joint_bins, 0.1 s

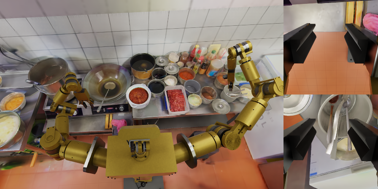R joints 35 34 -13 -60 71 123 -60, 434 -719 455, -6 -41 -91, 92 -38 11, 45. L joints 14 59 -49 -96 -83 134 -72, 398 411 327, -5 1 -100, -2 -100 0, 41. Camera -181 -10 1428, 52 -1 -85, -5 -100 -2

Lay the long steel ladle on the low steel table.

128 128 128 128 128 128 128 129 115 134 140 145 124 123 132 118
